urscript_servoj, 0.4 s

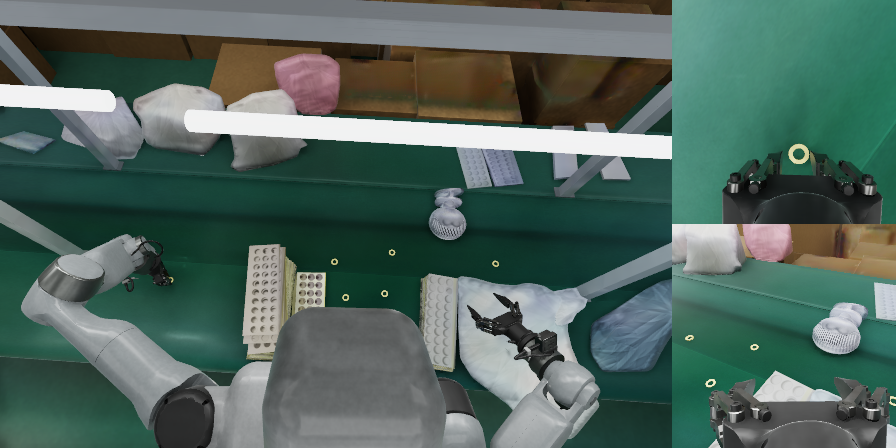R joints 83 -73 -86 116 5 -29 -80, 295 -447 223, 75 33 -57, 40 -91 -1, 89. L joints 142 36 -44 -64 121 -4 -36, 409 565 13, -1 0 -100, 87 50 -1, 33. Camera 28 -21 1280, 43 0 -90, 1 -100 1
servoj([1.4507, -1.2775, -1.4986, 2.0235, 0.0861, -0.5042, -1.3940]) # right
rq_move(0) # right
servoj([2.4773, 0.6205, -0.7706, -1.1181, 2.1175, -0.0639, -0.6347]) # left
rq_move(161) # left

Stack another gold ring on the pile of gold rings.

servoj([2.4836, 0.6234, -0.7744, -1.1117, 2.1152, -0.0629, -0.6343]) # left
rq_move(168) # left
